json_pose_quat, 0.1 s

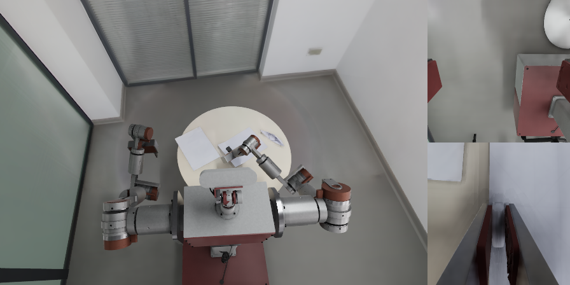R 487 -69 44, 37 22 -90, 51 -86 0, 8. L 469 430 142, 1 0 -100, 1 -100 0, 84. Camera -176 41 1375, 50 -1 -87, -6 -100 -2
{"right": {"position": [0.487, -0.069, 0.044], "rotation": [0.059, -0.941, -0.259, -0.210], "gripper": 0.008}, "left": {"position": [0.469, 0.430, 0.142], "rotation": [0.001, 1.000, 0.004, 0.006], "gripper": 0.084}}

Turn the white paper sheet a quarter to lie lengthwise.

{"right": {"position": [0.477, -0.078, 0.044], "rotation": [0.067, -0.930, -0.296, -0.208], "gripper": 0.000}}
